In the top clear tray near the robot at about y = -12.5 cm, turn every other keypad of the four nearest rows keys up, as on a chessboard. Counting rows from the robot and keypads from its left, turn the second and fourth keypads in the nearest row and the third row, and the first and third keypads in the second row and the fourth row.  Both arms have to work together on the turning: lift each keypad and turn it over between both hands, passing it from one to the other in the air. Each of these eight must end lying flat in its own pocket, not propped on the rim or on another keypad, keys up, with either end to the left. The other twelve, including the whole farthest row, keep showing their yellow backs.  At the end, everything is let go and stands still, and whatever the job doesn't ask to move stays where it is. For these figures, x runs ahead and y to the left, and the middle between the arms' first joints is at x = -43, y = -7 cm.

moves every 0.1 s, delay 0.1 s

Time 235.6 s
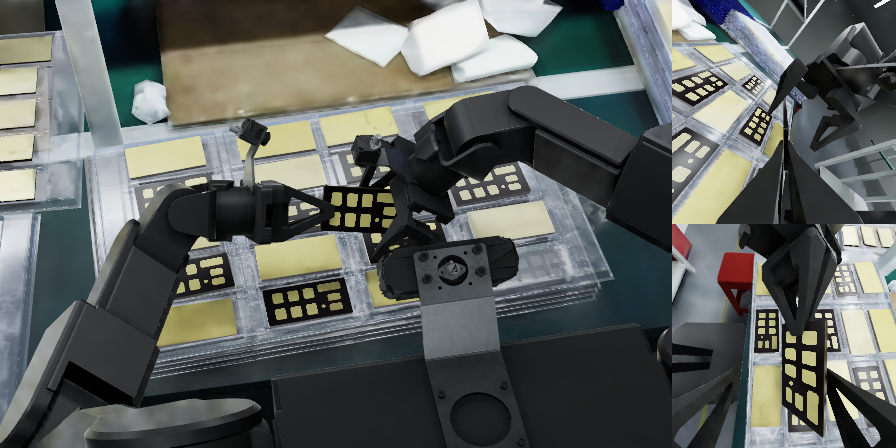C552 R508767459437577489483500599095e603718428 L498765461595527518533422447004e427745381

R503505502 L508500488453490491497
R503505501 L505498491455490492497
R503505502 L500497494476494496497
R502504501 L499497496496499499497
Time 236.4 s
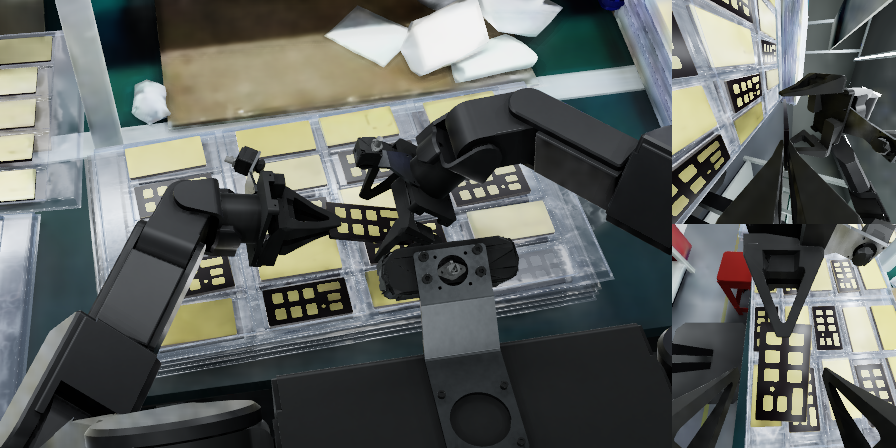C552 R509768460437577489484501599095e603718428 L500765458595527515526404505004e425746378

L501502497
L501501498
hold
hold
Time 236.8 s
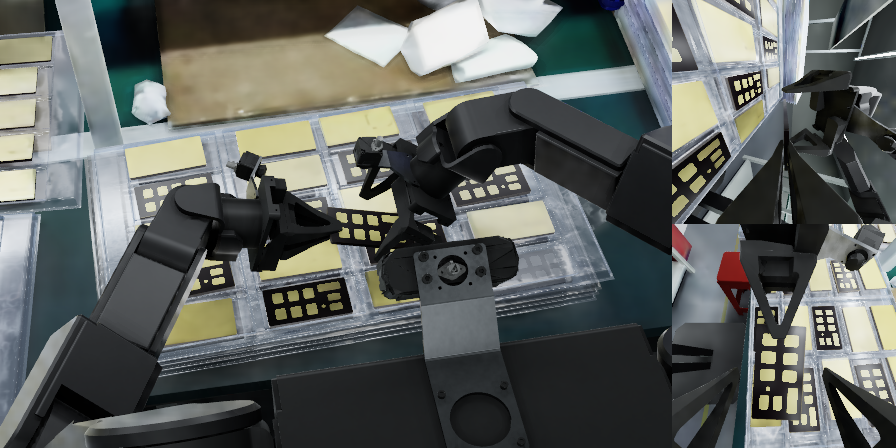C552 R509768460437577489484501599095e603718428 L500765457595526515526404506004e425747377

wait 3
R500500499499499500470
R501500498499498500470
R500500499500499500462
R498499499500499500480
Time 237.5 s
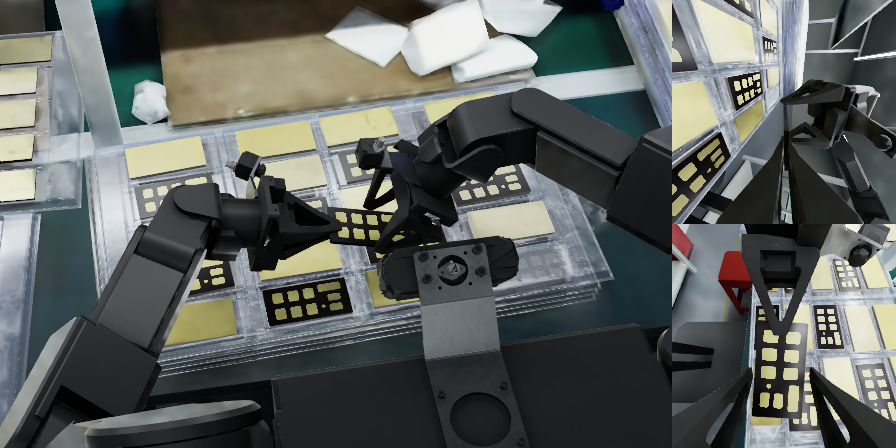C552 R509769459437577488482501598054e603718428 L500765457595526515526404506004e425747377

R498498499500500500491
R499498499500500500492
R498498499500499500492
R499499499 L500500500500500500533
R499499499 L500500500500500500533
R499500499 L500500500500500500525
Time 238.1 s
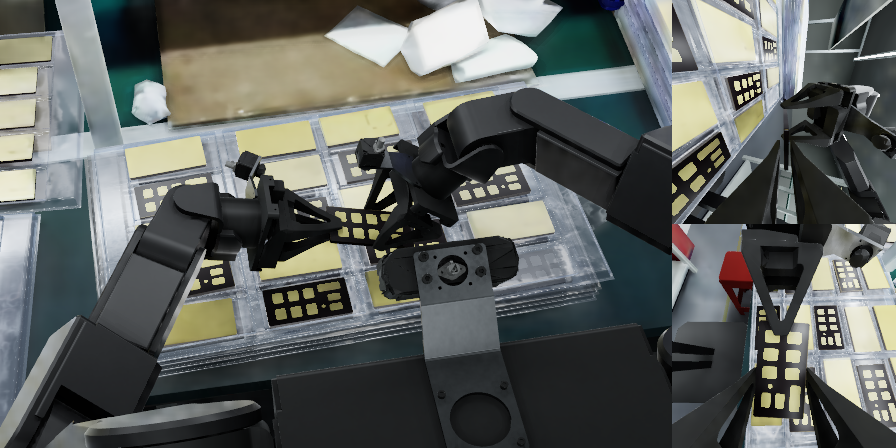C552 R509769459437577488482501598054e603718428 L500765457595526515526403506033e425747377

R499499499 L500500500500500500506
hold
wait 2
L493498499
L487497498
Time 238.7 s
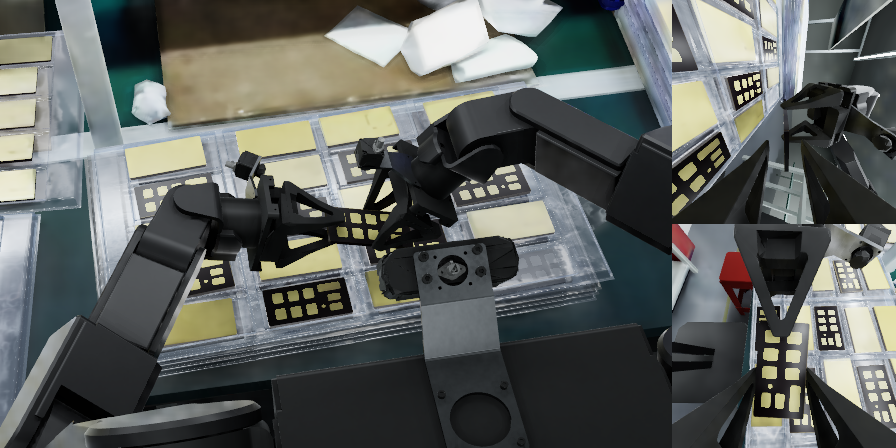C552 R509768459437577487482502598054e603718428 L500765457595526514526403506036e424746376

R509500501 L474495497501499502500
R519501503 L462495496502497503500
R532503506501500497490 L465496496505494507500e480496481
R543506509502500494490 L475498496507493510500e484498481
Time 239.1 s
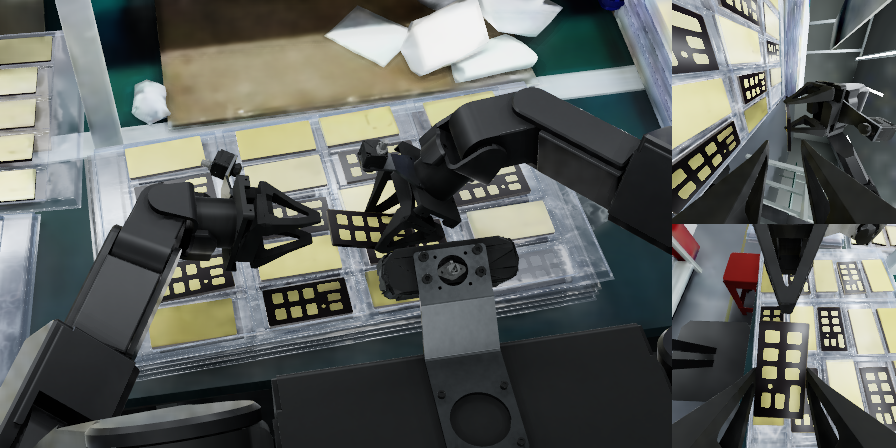C552 R513769458438577485479502598054e605717428 L489764456593531519531405504036e420745373

R538505509502500494490 L489497495506495508500
R536506508502500494490 L489497496506495509535
R538509507502499493490 L484497497507494511535
R541510508502500493490 L483498496507495510521
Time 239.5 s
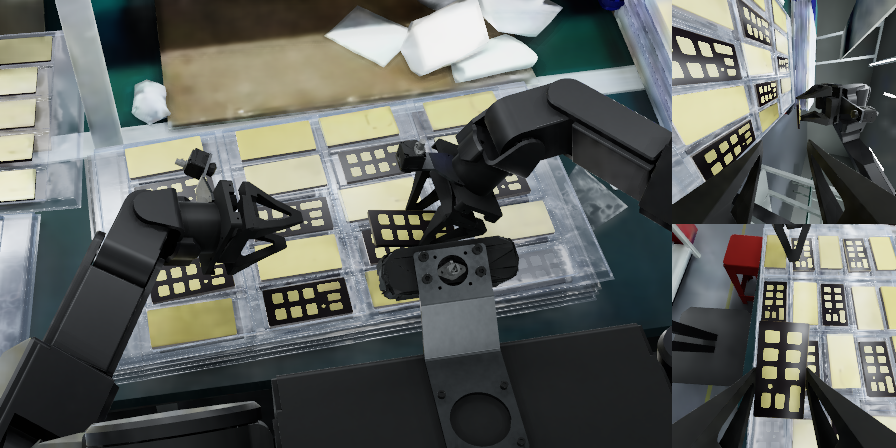C552 R528771460445582486476501597054e612714426 L484763455586541531544410498069e415744367

R542510509502500493490 L484498495507495510500
R543509508502499492490 L485499496507494511500
R540508508502500493490 L486499494506495510500
R541510508502500493490e515498492 L487499494506495510500
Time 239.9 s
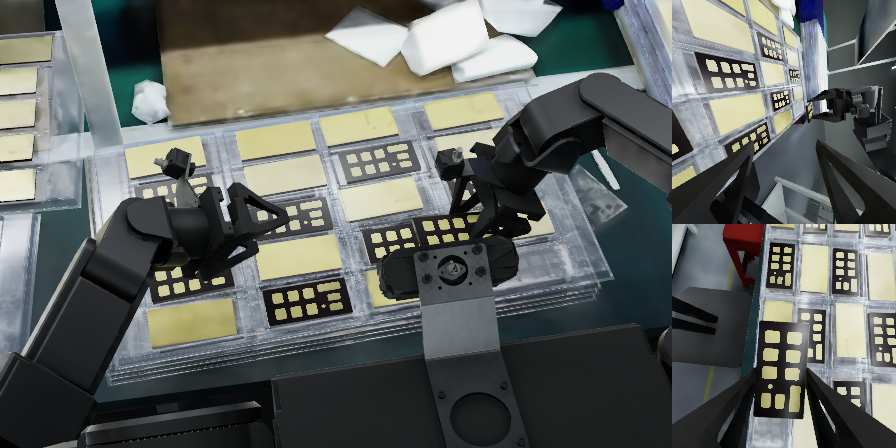C552 R540773462452587486473500596054e617712424 L479763454577549541555417494070e411742363

R542512507502500493490 L486500494507494511500
R536509508502502495490 L487500494506495509500
R532517505500502496490 L484501493507494511500
R526524503 L481501493508492514500
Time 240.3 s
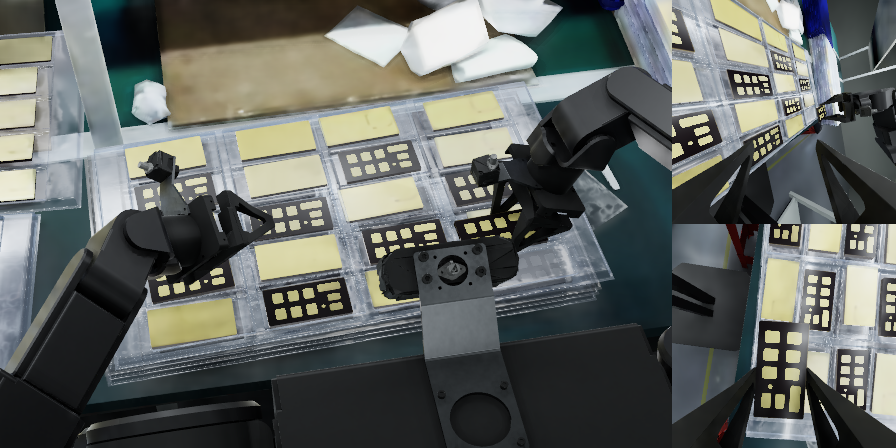C552 R553779465460591488470499595054e620712422 L472763453562555556570429493070e407740358

R515518501 L489500492505496509500
R509516497 L491500492505497509500
R505515495e503501497 L486502494508493513500
R506514495e503498499 L490502492504496508500e496499489
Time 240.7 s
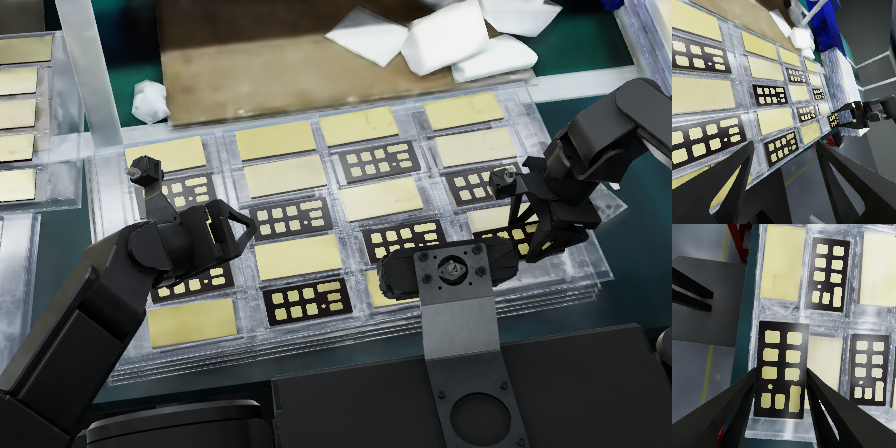C552 R555784464458590489472499596054e620713421 L466763451548558566580440494070e405740354

R508513492499499497490 L493503491503497507500
R507509496 L489501496506494509500
R506508496 L491500494505496508500
R506506496 L494501495503498505500
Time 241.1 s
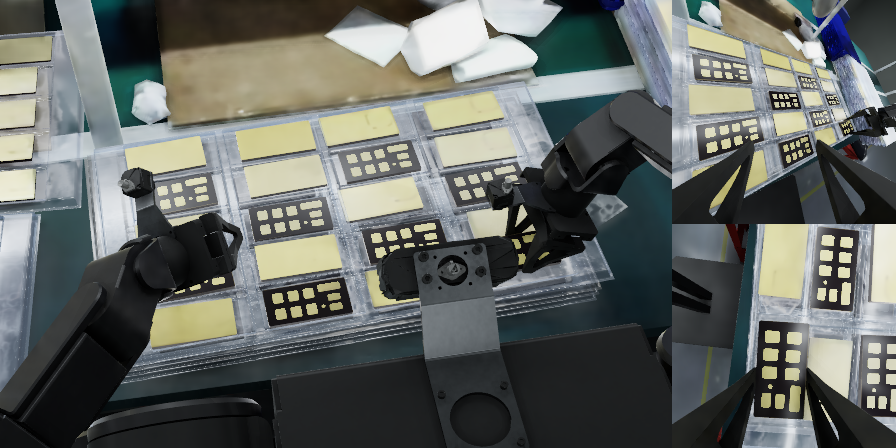C552 R555786464459591489472500596053e620714421 L463763450538557573586449495070e404739351

R506506495 L494502496502498505500
R506506495 L493502497503497506500
R506506495 L493502495503498506500
R506506495e503496499 L491503494502497507500
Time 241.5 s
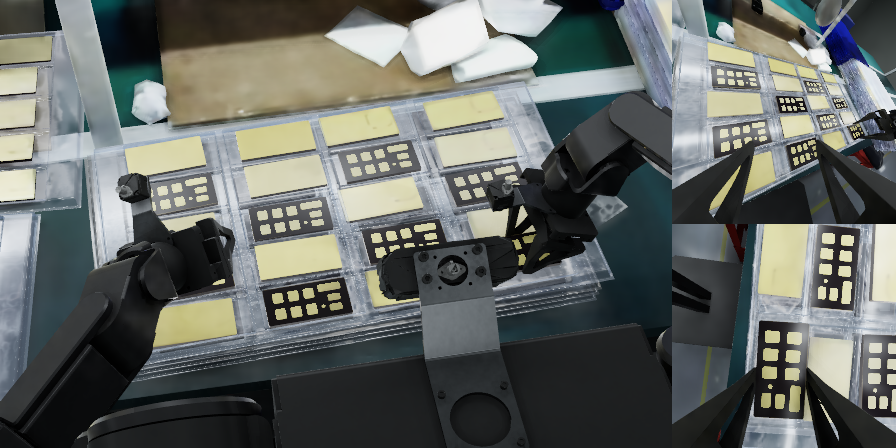C552 R555787464459591489472500596053e620714421 L461763449532556576589454496070e404739349

R505506495e503495500 L491503495503497507500
R506504496 L496502497502499504500
R503498501 L498503497
R502498500 L498502498
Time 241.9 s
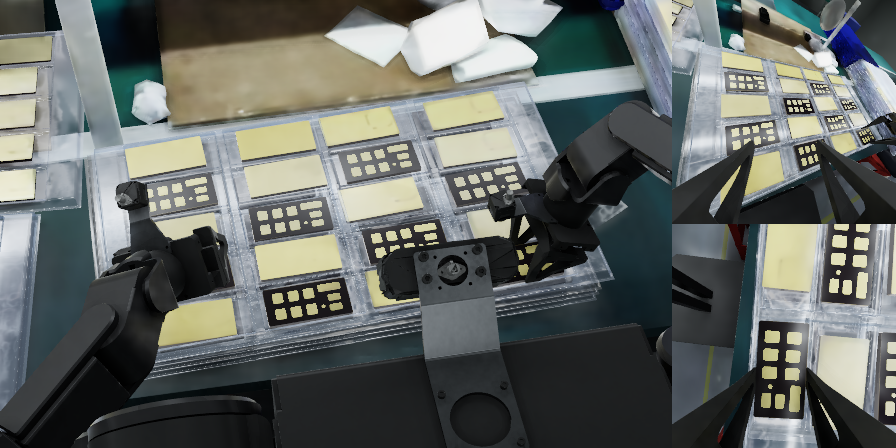C552 R556789462460591487472501596053e621713421 L459763448527555579591459498070e403739348

R502498500 L498501499
R502498501 L498502499
R502499501 L497502499
L497501499
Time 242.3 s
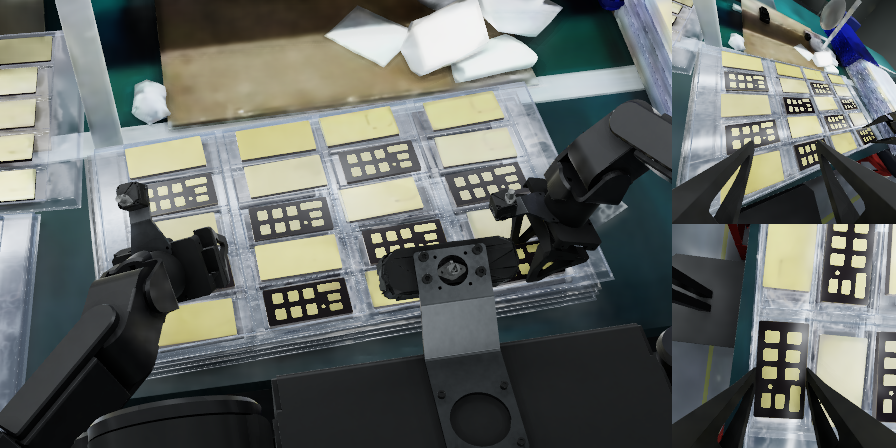C552 R557789462460591488472501596053e621713421 L459763448526556579591460498070e403739348

L498501499
hold
hold
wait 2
R500500500500500500514 L492501498504496506500
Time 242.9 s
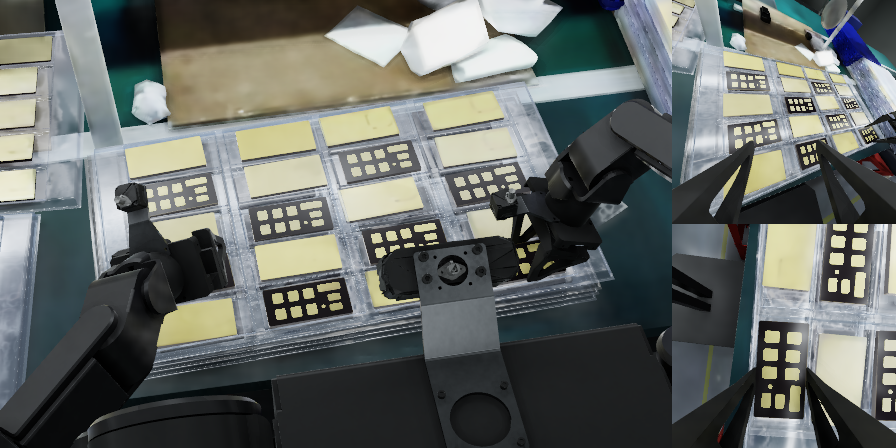C552 R557789462460591488472501596053e621713421 L458764448526556579592460498070e403739348

L484501495508492512500
R492495497499500506500 L486504490507493513500
R484492493496499512493 L488504490508493513500
R488487498498499508492 L487502493508492513500
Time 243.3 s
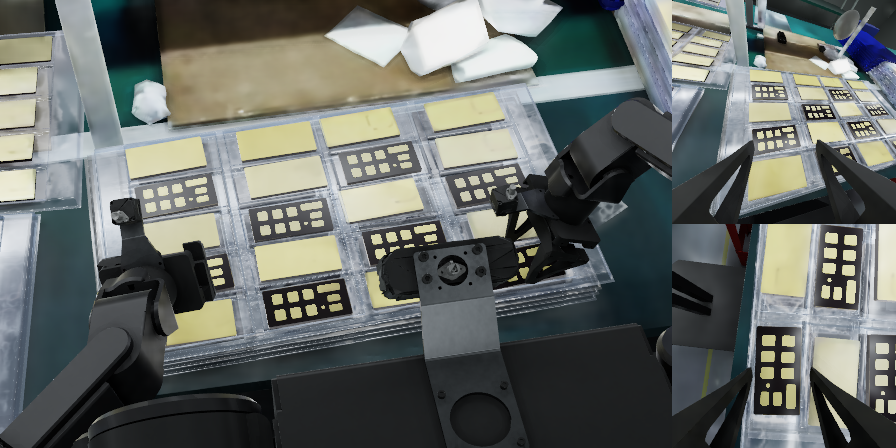C552 R554786461453587485471501596060e621712421 L449764446501546589598483508070e403739345

R495486505500501502494 L487505492507492512500
R496474504 L490508493508493512500
R498463505 L491512494507492512500
R500472505 L497513496503495506500
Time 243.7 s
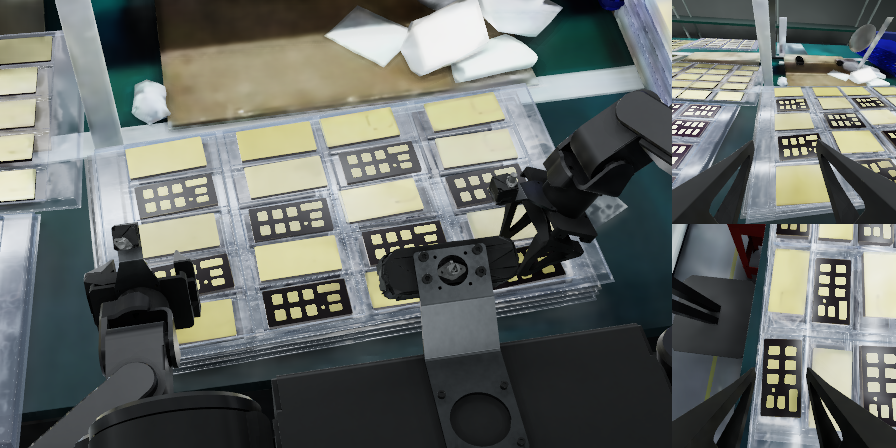C552 R553776462451586485472501596057e623709421 L443764442482533593598501519070e404741344

R505478500502499500522 L504511500
R507481494500499499522e510483498 L504505502
R509480494500499500513e512480497 L503503503
R508480499 L503503503
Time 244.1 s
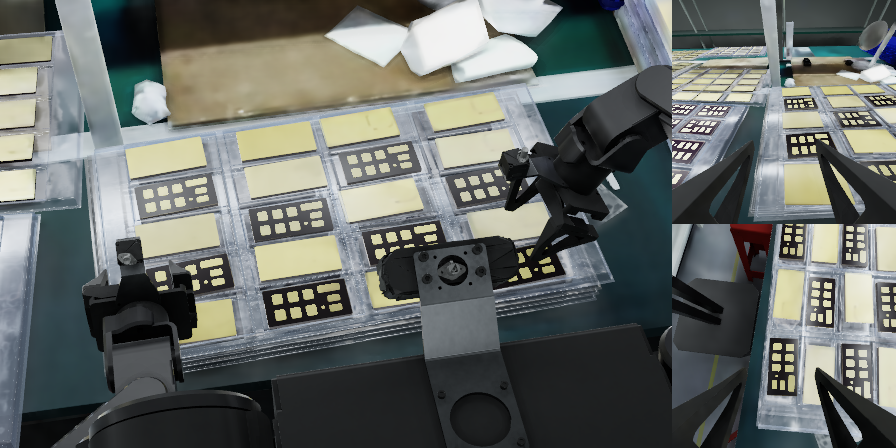C552 R556768461451586485472501596078e627703420 L443766442481533593598501519070e405742343

R503488498 L503501502
R503493496
R504493495
R505492497
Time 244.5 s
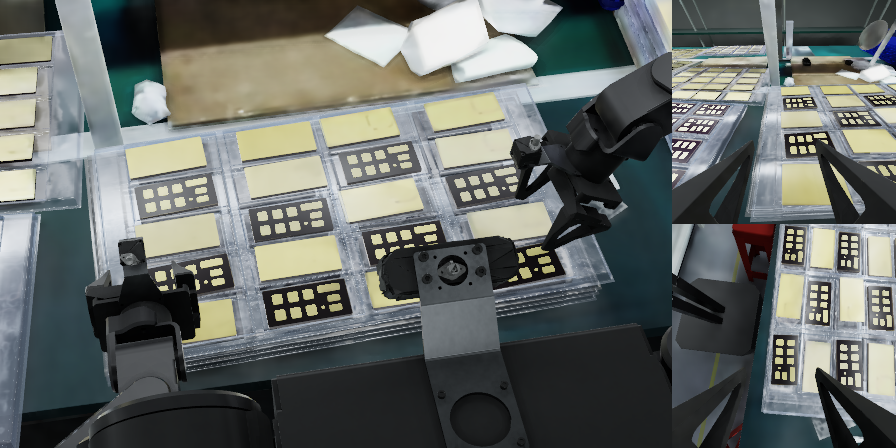C552 R558765459451586485472501596078e629700419 L443766442482533593598500519070e405743344

R504493498
R502493498
R503494497
R504494498
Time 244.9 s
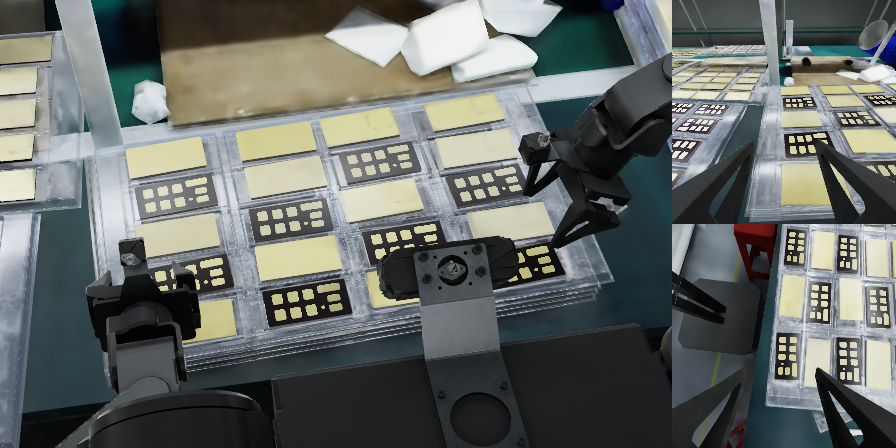C552 R559763459451586485472500596078e631698418 L443766442482533593598500519070e405743344

R502496498
R500498499
hold
hold
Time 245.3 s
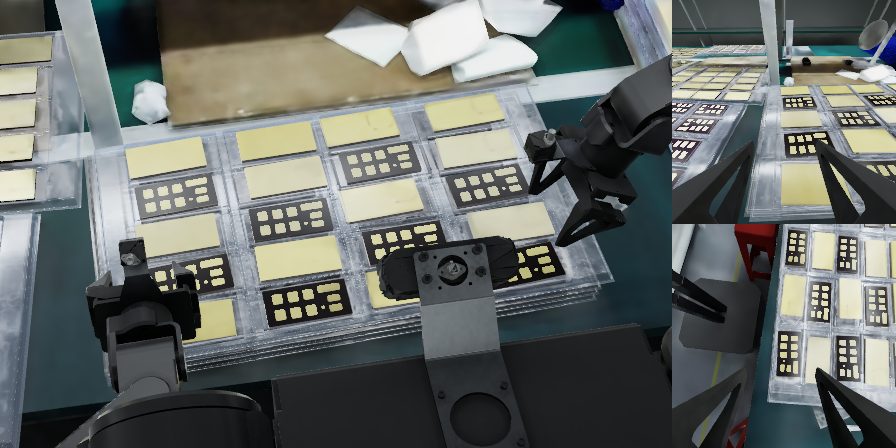C552 R560762458451586485472500596078e632697418 L443766442482533592598500519070e405743344

hold
hold
hold
hold
